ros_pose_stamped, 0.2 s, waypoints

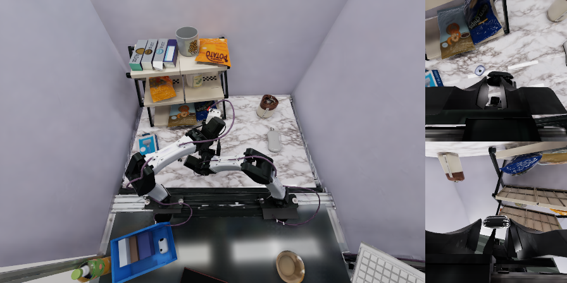R 303 46 163, 95 -25 -20, 25 97 -1, 69. L 324 54 204, 80 -9 -59, -17 -98 -7, 28. Camera -166 47 964, 49 0 -87, -1 -100 0
right_pose: {position: {x: 0.3035, y: 0.0460, z: 0.1631}, orientation: {x: 0.096, y: 0.769, z: -0.083, w: 0.627}}
right_gripper: {position: 0.0687}
left_pose: {position: {x: 0.3238, y: 0.0543, z: 0.2044}, orientation: {x: 0.886, y: -0.091, z: 0.454, w: 0.006}}
left_gripper: {position: 0.0280}

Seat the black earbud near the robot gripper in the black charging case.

right_pose: {position: {x: 0.3035, y: 0.0460, z: 0.1632}, orientation: {x: 0.095, y: 0.768, z: -0.084, w: 0.627}}
right_gripper: {position: 0.0275}
left_pose: {position: {x: 0.3219, y: 0.0495, z: 0.2023}, orientation: {x: 0.888, y: -0.097, z: 0.449, w: 0.014}}
left_gripper: {position: 0.0276}
